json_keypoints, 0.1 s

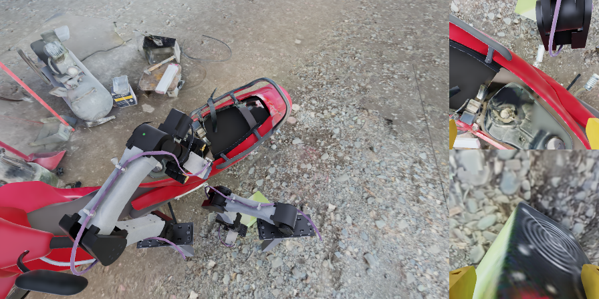R 89 -54 140, 0 -5 -100, 37 93 -4, 76. L 180 91 833, 21 -28 -93, -78 52 -34, 93. Camera -167 -9 1467, 52 -1 -85, -6 -100 -3
{"right": {"points": [89.1, -48.5, 259.7, 71.6, -98.8, 142.0, 107.3, -9.8, 137.7]}, "left": {"points": [154.2, 125.2, 945.1, 135.6, 120.6, 813.9, 224.1, 61.6, 852.1]}}

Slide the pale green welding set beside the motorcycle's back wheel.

{"right": {"points": [105.5, -67.5, 264.7, 90.5, -130.2, 152.9, 130.0, -44.8, 140.0]}, "left": {"points": [154.5, 125.1, 944.9, 135.8, 120.5, 813.7, 224.3, 61.5, 851.8]}}
